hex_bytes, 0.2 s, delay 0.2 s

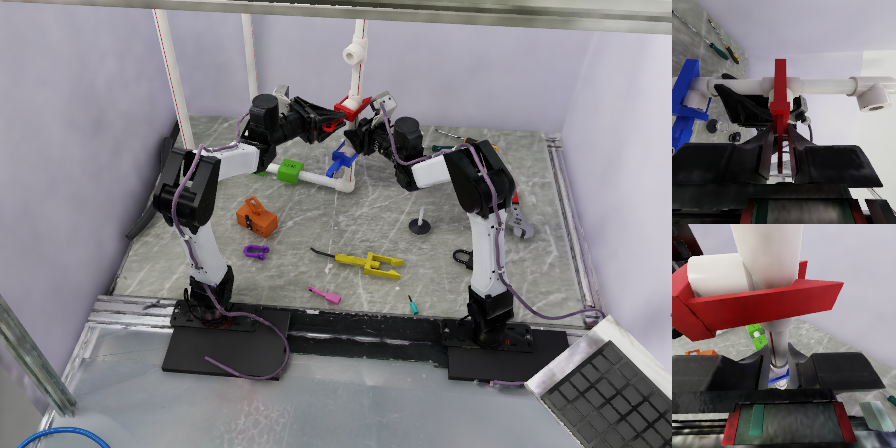R 33 952 1191, -67 -5 74, 74 2 67, 25. L 0 865 1127, 80 3 59, 5 -100 -2, 20. Camera 1165, -1 74 68, 100 1 0

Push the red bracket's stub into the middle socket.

800800800800800800FFF7FF8047FD800800800A08
